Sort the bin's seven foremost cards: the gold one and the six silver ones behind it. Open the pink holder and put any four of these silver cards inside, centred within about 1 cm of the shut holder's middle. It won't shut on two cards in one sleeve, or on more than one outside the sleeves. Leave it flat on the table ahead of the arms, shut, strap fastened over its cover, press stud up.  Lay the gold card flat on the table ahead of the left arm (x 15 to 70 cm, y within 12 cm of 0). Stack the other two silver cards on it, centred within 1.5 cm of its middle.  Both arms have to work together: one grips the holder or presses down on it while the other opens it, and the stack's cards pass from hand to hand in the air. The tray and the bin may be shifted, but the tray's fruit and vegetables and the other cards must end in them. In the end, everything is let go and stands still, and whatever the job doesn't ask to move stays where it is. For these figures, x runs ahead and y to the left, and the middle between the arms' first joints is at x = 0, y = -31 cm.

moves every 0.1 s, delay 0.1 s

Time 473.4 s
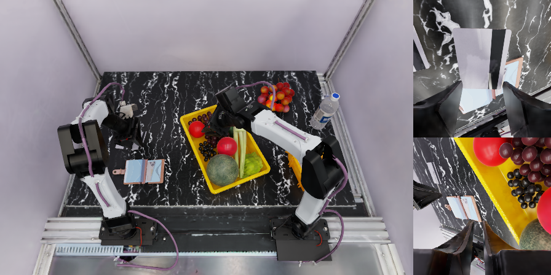C560 R495699375450577539575562476012 L428726374543590508590458490054

R414494509509489524505 L522477494500500487500
R414492509509490524508 L516480496501500491500
R413490509509490525505 L512482498502500494500
R424490509508492522505 L509484499503500496500
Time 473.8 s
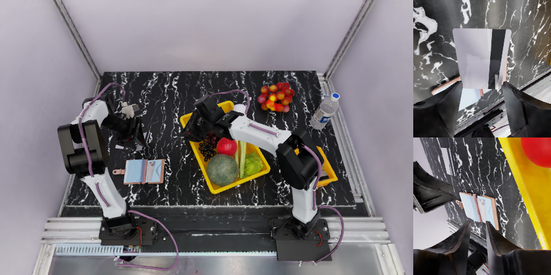C560 R472707375436568535568572485020 L432723372551586506586450492054

R435491509507494519500 L507485500503501497500
R450492509506496515500 L507485500503501497500
R457492510505498513500 L507485500503501497500
R464493509505499511500 L506486500503500498500
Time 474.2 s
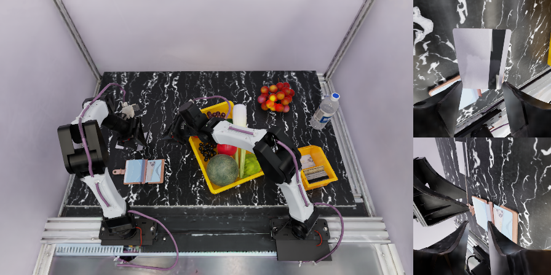C560 R456713376428561533562578490023 L433723372552585506585448492054

R467495508504499509500 L504489501
R472495506504499508500 L502493501
R474493507504499508500
R480489507504499508500 L499502501
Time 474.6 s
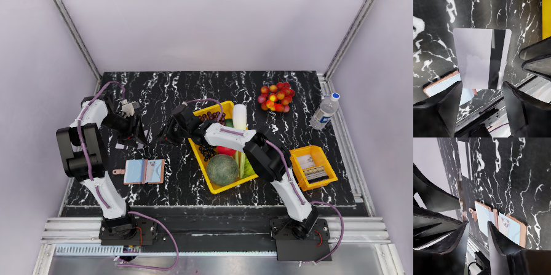C560 R449717376426559532560580490023 L434719372554584509584447490054

R484485507504500507500 L499503501
R487482506504500507500 L499503501
R488481505505500507500 L499503501
R488482505505500507500 L499503500
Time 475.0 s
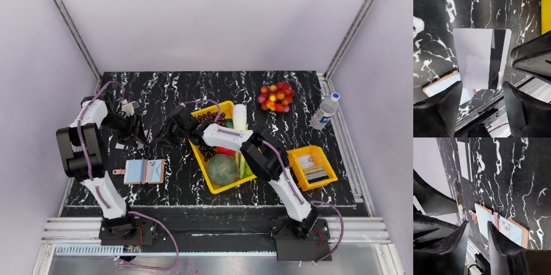C560 R448718376426559532559580490023 L434719372554584509584447490054

R489483505504500507500 L499503500
R490485505504500506500 L499503501
R493488504503500504500 L499503500
R496494503 L499503500
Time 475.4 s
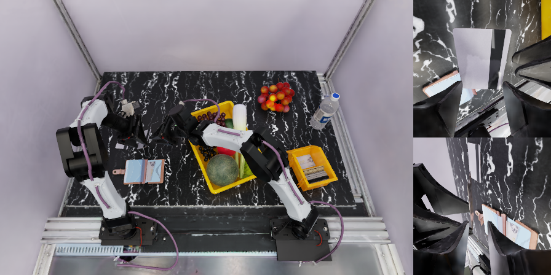C560 R446715377423554534555583493023 L434719372554584509584447490054

L499503500
R501504499 L499503500
R501505499 L499503500
R501504499 L499503500
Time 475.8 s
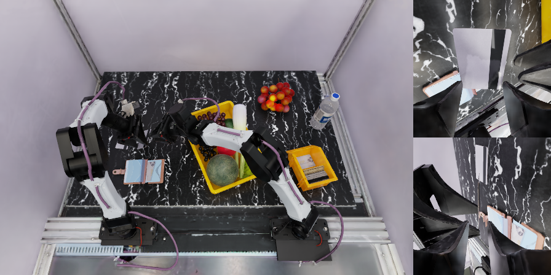C560 R445713378422552535554584494023 L434719372554584509584447490054

R501503499 L499502501
R501503499
R502502499
R501502499
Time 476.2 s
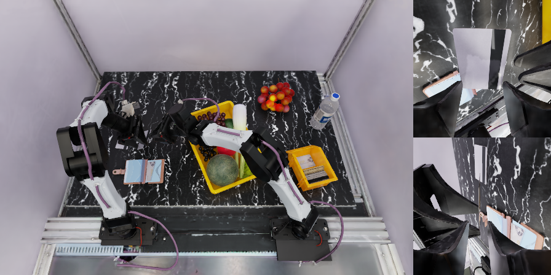C560 R444714378422553535554584494023 L434719372554584508584447491054

R501502499
R501502499
R498504500
R495506501
R492508502
R489508503
R490506503499500500500
R490505503
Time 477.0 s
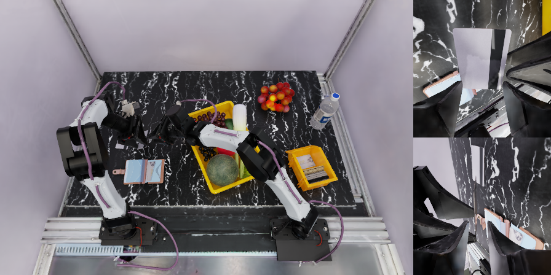C560 R442717378423553534555584494023 L434719372554584508584447490054

R494502502
R497500502
R499499501499500500492
R499498501499500500492
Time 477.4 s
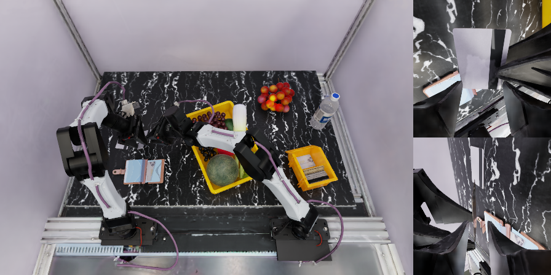C560 R440718379422553534555584493023 L434719372554584508584447490054

R499498501499500500493
hold
hold
hold
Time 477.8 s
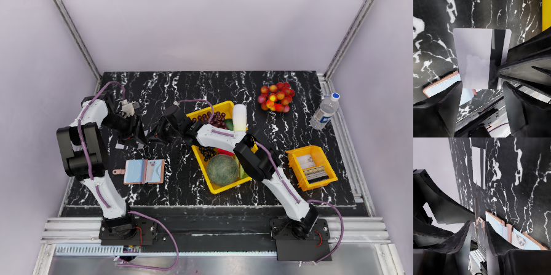C560 R440718379422553534554584493016 L434719372554584508584447490053

R501500500500500500493
R501500500500500500493
hold
hold
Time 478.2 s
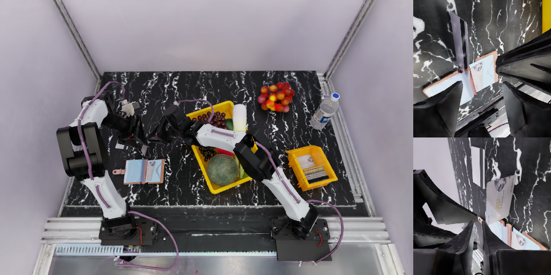C560 R440718379423554534555583493008 L434719372554584508584447490053

hold
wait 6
R500500499500500501492
R500500499500500501492
hold
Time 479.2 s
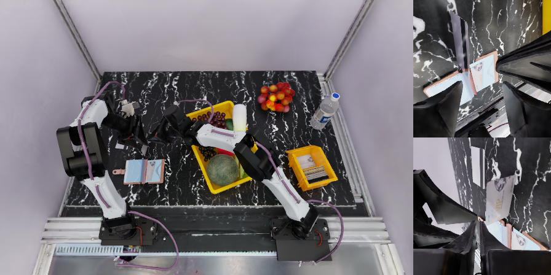C560 R440718379423554534555583493002 L434719372554584508584447490053

hold
hold
hold
R500497500
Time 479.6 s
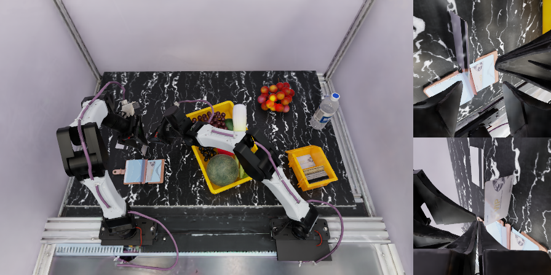C560 R440718379423554534555583492000 L434719372554584508584447490053

R500497501
R500497500
R500497500
R500498500
R500498500
R500498500
R500498500
R500498500
R500498500
R500498500
R500498500
hold
L497495499
L494489499
L491483498500501500506
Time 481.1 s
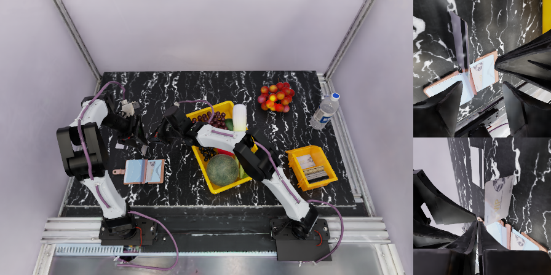C560 R440718379422553534554584493000 L434719373554584509584447490053

L488478495499501500506
R502495500 L487478492498501500509
R504492500 L487480489497501499505
R503496499500500496514 L490483488497502499506
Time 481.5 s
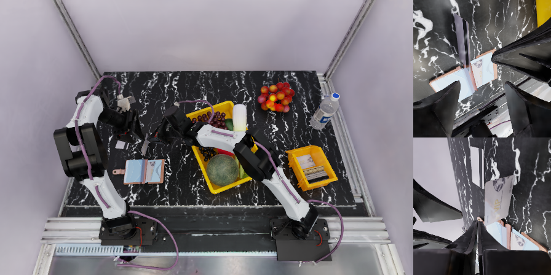C560 R440718379423553534554584492000 L431713375553584511585448490060

R500499499499500493509 L492485488497502499500
R497502499499501490513 L495490489497502499500
R494502502500501488500 L497494490498502499500
R493512502500501486511 L498498491
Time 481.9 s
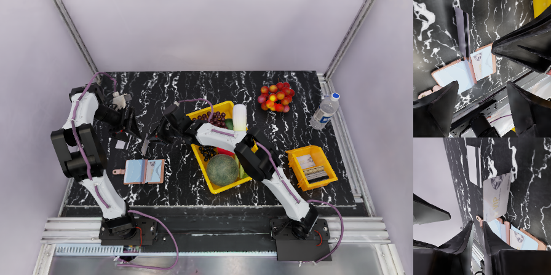C560 R440716379425556534557582491011 L429709374553584510585448490064

R495530499498501483508 L498499492
R499545497497501481511 L498499493
R503549496496501480506 L498499493
R505541497497500484500 L499499494
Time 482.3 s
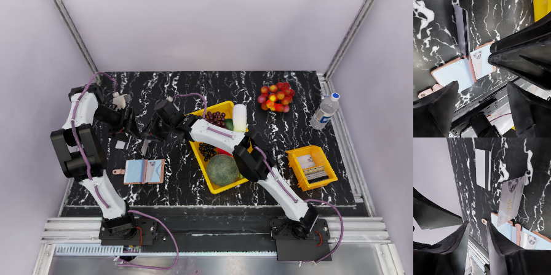C560 R437715380429561535562578491023 L429709373554584509584447490064

R505529498498500488500 L500499495
R505522499499500492500 L501499497
R504519500500500493500 L501500498
R502518500500500494500
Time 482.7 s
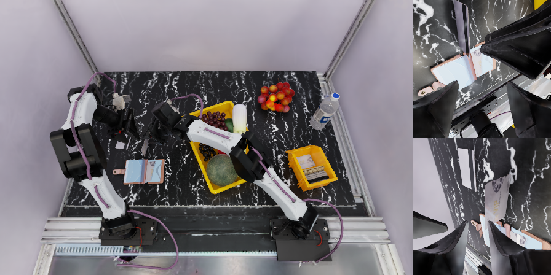C560 R437719379434567534568573489025 L429709372554584508584447489064

R502518501500499495500
R501516500500499495500
R501514499500499496500
R501507499
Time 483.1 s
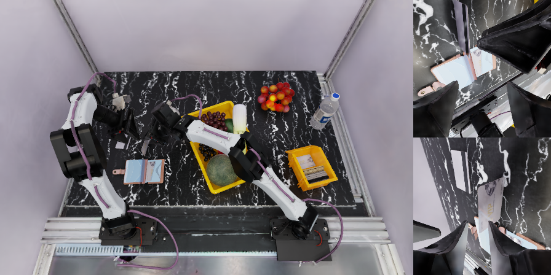C560 R438722379436569533571570489025 L429709372554584508584447489064

hold
R499495500
R499495501
R499495501
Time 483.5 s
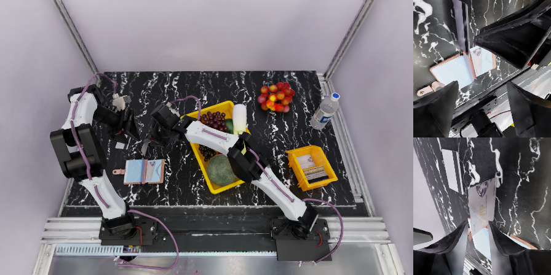C560 R438725379438571533572568489025 L429709371554584507584447490064

R499495501
R499495501
R499495501
R499495501
R499495501
R499495501
R499496501
R499496501
R499496501
R499496501
R499495501501500502506
R498494501501501502506
R498494501500501502511
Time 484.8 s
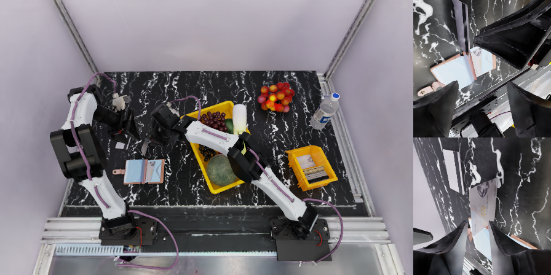C560 R438724379437570533572569490029 L429709372554584508584447489064

R500495500500501501507
R500496499500501500505
R500496499
R498498500
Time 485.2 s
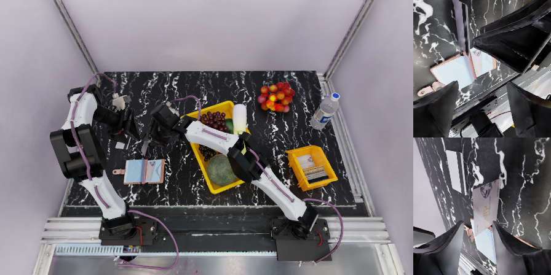C560 R438724379437570534571569490037 L429709372554584508584447489064

R496500500
R493501500
R492506500
R493515498
R495528497496500496500
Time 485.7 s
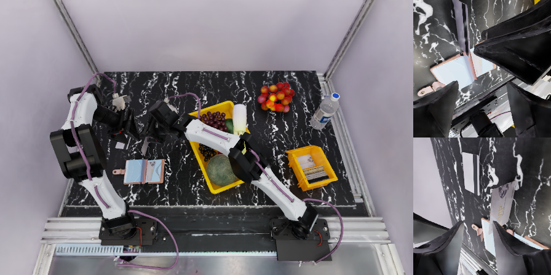C560 R435717381433565536568573493037 L429709372554584508584447489064

R500536496494501494500
R503536496494501494500
R505531495494501494500
R504525495495501495500
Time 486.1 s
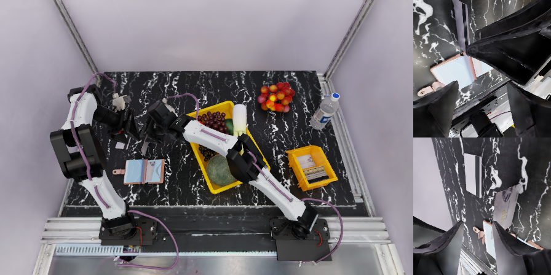C560 R433719381433565536568573493037 L429709372554584508584447489064

R504524495495501495500
R504524495495501495500
R503523496496501495500
R503518496497500496500
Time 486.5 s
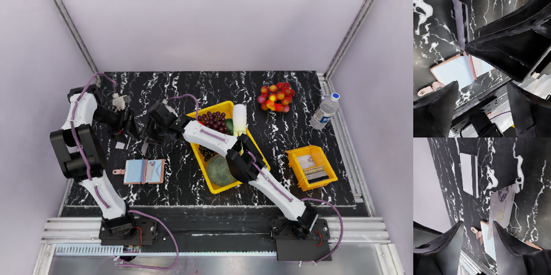C560 R434722381435567535569572491037 L429709372554584508584447489064

R501509498
hold
R499494501
R499495501
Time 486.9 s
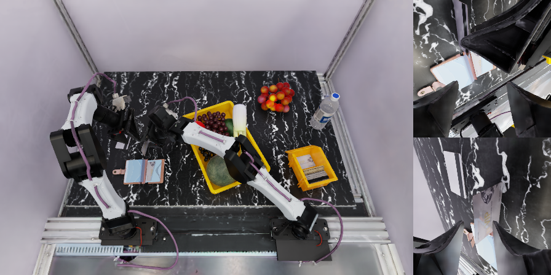C560 R434726379437570533572569489037 L429709372554584508584447489064

R500497501
R500497501
R500498501
R499498501
R499498501
R500498501
R500498501
R499498501
R498500502
R497500502501500501495
R496501503501500501495
R497501502
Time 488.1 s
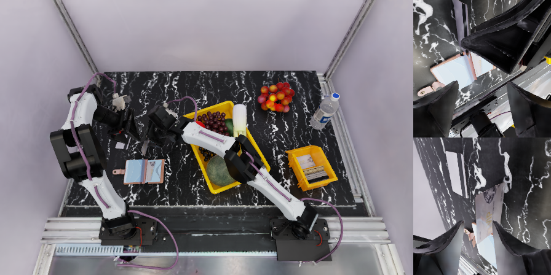C560 R434726380437570533571569489035 L429709372554584508584447489064

R497502502
R498504501
R498505501
R498504501500500500491
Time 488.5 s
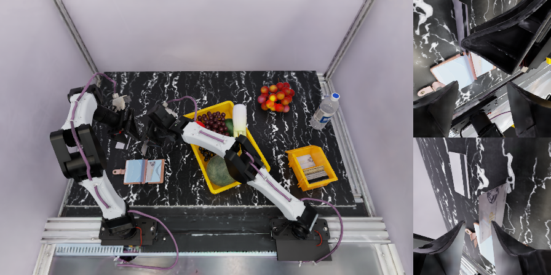C560 R434725380436569534571570490033 L429709372554584508584447489064

R499504501500500500491
R500503500500500500494
hold
hold
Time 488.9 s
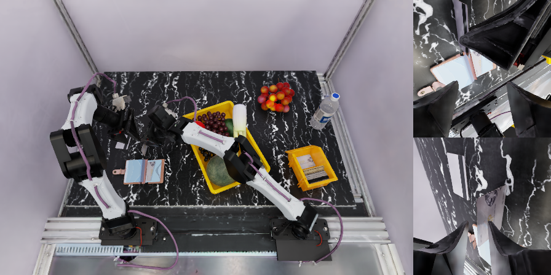C560 R433726380436569534571570490024 L429709372554584508584447489064

hold
R501501499499500499491
R501501499499500499492
R501501499499500499494
